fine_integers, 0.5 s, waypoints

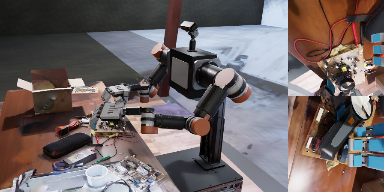R 585 -129 78, 12 -1 -99, -91 40 -11, 23, tips -101 -63 138, -103 -116 138, -63 -111 121, -36 -123 113. L 662 141 133, -36 -35 -87, 93 -16 -32, 124, tips -103 41 146, -145 186 137, -116 205 135, -85 217 135. Base. Head 0 40. Camera 1064 1637 838, -35 -87 -34, -93 37 0
58484,-12909,7820,-16687,25508,-1134,2280,-10107,-6283,13782,-10254,-11634,13790,-6333,-11106,12056,-3585,-12268,11344,66201,14094,13302,22408,20176,-8075,12447,-10337,4111,14596,-14491,18649,13699,-11635,20455,13539,-8456,21695,13477,0,0,0,3,6968

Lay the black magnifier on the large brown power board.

58609,-12953,6852,-16691,25508,-1218,2098,-10108,-6274,13787,-10257,-11639,13792,-6357,-11146,12090,-3584,-12266,11342,66200,14116,13297,22416,20180,-8061,12440,-10342,4067,14607,-14468,18612,13714,-11634,20454,13540,-8437,21661,13489,0,1,-2,-1,6973
